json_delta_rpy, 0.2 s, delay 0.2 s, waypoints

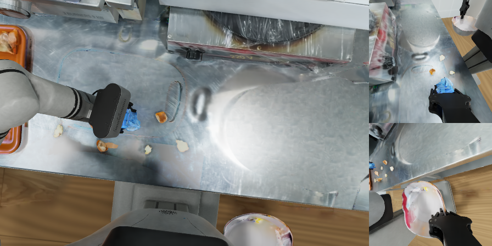R -69 -333 28, 9 51 -86, -15 -84 -51, 4. L 258 128 72, -9 -39 -91, -98 21 0, 38. Camera 278 15 808, -2 -4 -100, 12 -99 4

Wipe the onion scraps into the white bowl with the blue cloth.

{"right": {"position": {"x": 3.5, "y": 17.0, "z": -61.1}, "rotation": {"roll": 0.1, "pitch": 0.0, "yaw": 1.2}, "grip": 0.00}, "left": {"position": {"x": -24.4, "y": -51.9, "z": 0.9}, "rotation": {"roll": -0.1, "pitch": 0.0, "yaw": -2.0}, "grip": 0.00}}
